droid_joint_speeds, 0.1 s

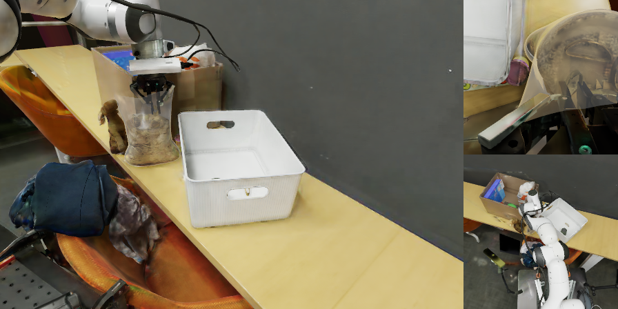R joints 9 57 8 -54 -8 114 -34, 774 182 173, 3 1 -100, -76 65 -2, 16. Camera 172 -446 549, 73 42 -54, 52 -85 5

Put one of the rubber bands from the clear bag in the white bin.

[-0.01, -0.38, 0.04, -0.11, 0.00, -0.13, 0.02, 1.00]
